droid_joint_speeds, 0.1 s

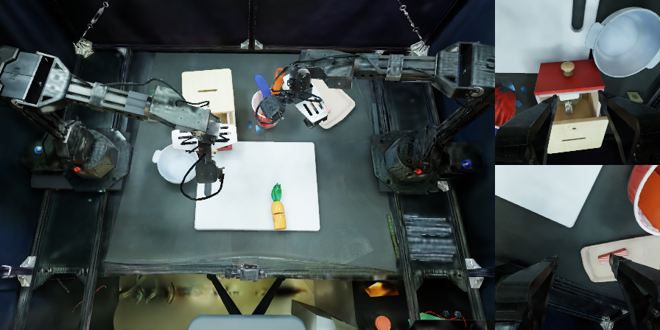R joints -16 3 12 0 83 -40, 86 -149 152, -4 -17 -99, 90 42 -11, 58. L joints -6 4 12 9 78 73, 7 119 146, 18 8 -98, -13 99 5, 48. Camera -316 14 894, 33 0 -94, 1 -100 1

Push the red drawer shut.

[0.72, 0.12, 0.05, -0.06, -0.20, -0.57, 0.05, -0.51, 0.10, 0.08, 0.58, -0.06, -0.78, 0.21]
